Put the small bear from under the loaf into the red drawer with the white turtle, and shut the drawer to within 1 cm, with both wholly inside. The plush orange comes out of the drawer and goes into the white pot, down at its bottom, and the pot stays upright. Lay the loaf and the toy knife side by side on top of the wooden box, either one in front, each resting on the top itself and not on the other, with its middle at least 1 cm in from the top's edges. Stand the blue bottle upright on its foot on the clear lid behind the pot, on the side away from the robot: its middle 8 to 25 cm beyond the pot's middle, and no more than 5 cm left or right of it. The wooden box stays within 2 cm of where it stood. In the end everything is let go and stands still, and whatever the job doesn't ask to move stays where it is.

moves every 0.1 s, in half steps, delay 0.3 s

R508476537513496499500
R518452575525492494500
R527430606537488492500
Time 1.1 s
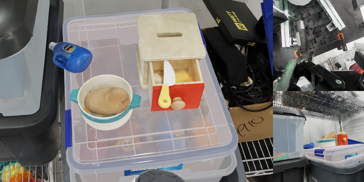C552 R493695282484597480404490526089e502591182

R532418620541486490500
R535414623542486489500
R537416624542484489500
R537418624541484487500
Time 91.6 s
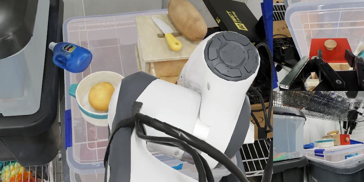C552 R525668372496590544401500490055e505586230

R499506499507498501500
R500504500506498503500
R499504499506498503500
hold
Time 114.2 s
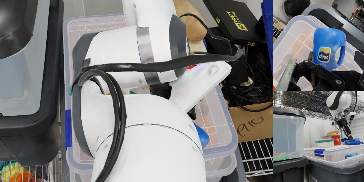C552 R523683362525594477430502429088e501598260

R510512516473504473500
R510514516470504470500
R511512514473504473500
R510510516483504480500
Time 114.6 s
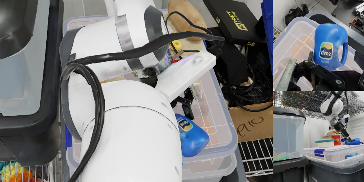C552 R523685363535587465429500429088e498607271

R513506516492504486500
R516498510497504492500
R517496503497504494500
R516498501497502494500
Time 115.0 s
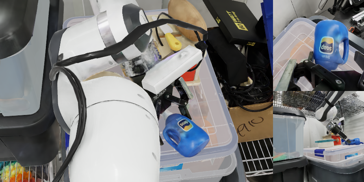C552 R523687364543578455429499430088e495616279

R513500501
R508504500
R506506500
R503508497
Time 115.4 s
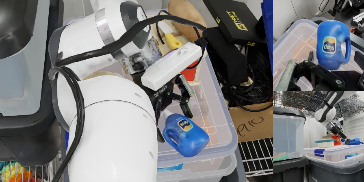C552 R523686365544577454428500431088e495618281

R503508497
R503508497
R503508497
R503508497
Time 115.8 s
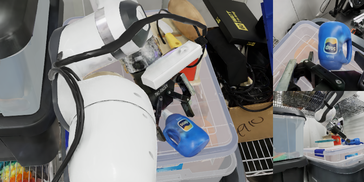C552 R524686366545576454428501431088e495619281

R501508499
R501508499
R501508499
R503510492499496501500
R504510487499492501500
R504510484499490501500
R503512483499490501460
R501512482499492504460
R499512482499494504460
R499510482499494504460
R500510483499494504460
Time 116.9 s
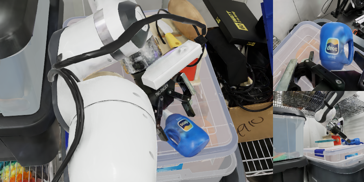C552 R525686366547576455429502429081e495618281

R500510483499494504460
R499510484499494504460
R499510484499496504490
R499510484
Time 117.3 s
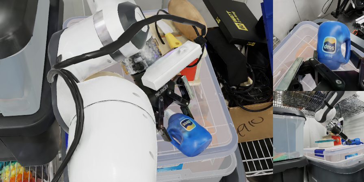C552 R525686366547576455430502429072e495618280

R499510484
R499510484
R499510484
R499510484
R499510484
R499510484
R499510484
R499510484
R499510484
R499510484
R499510484
R499510484
R499510484
R499510484
R499510484
R499496482511496514490
R499480479525498523490
R496466476538500533490
R492452472547502541490
R483440463551504542490
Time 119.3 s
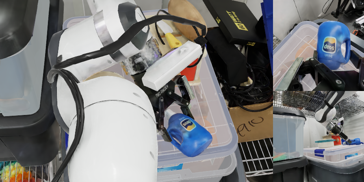C552 R526686366547577456430502429072e496616279

R476432459551504542490
R466428458552504541490
R462428459552506538490
R455422463551508537490
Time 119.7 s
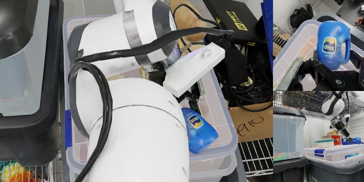C552 R528681367533590472428505430072e500604268

R451414467552512535490
R442404476551516534490
R438396480552520533490
R428398490551524531490
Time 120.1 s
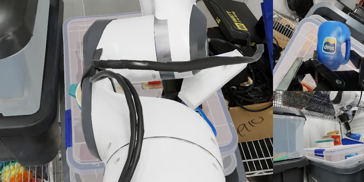C552 R526671365517598493424508435072e503593252

R421402500552528530490
R414426513547526527490
R408448524541524521490
R405466535537522520490
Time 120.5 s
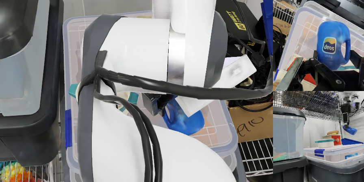C552 R518658366504599515417511445072e503587238

R428480524527516516490
R431482527525516514490
R431480532527516513490
R421478542531518514490
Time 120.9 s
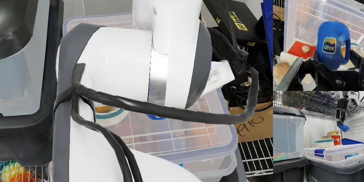C552 R507651372499595532411513456072e501586231

R431480535525514511490
R432484540525516511490
R435482545527516510490
R431482555530518510490
